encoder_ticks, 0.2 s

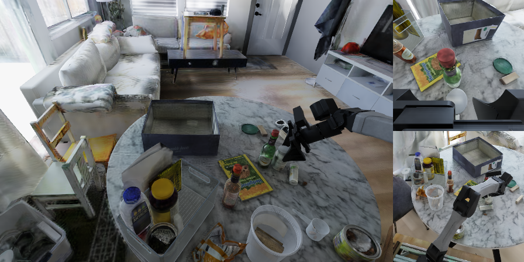R joints -27 138 120 -43 -38 -48, 528 -184 77, 63 37 -68, 51 -86 0, 74. Camera 378 444 583, 57 -55 -62, -66 -75 5
1738,3615,3418,1556,1618,1505,74

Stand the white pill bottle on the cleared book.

1748,3618,3408,1568,1647,1522,74
